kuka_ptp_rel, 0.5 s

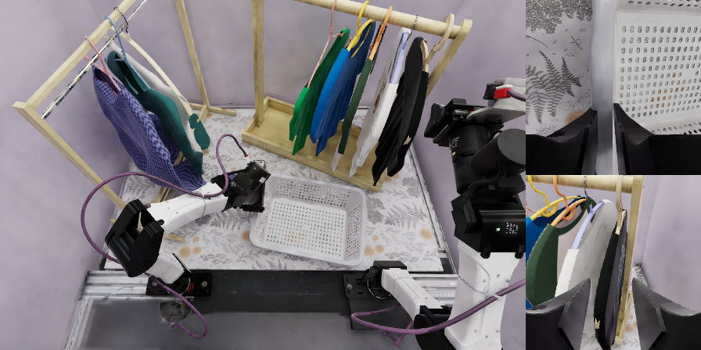R joints 0 53 97 -38 8 0, 240 -325 540, 99 -13 9, -13 -99 0, 44. L joints -46 86 56 -31 -5 -37, 231 60 94, 41 -28 -87, -17 -96 23, 15. Camera -177 31 961, 52 2 -85, 2 -100 -1

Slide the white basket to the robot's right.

R: GRIP(45.3)
L: PTP_REL {A1 -9.80, A2 8.00, A3 8.46, A4 -2.91, A5 -5.61, A6 -10.99}
L: GRIP(0.0)
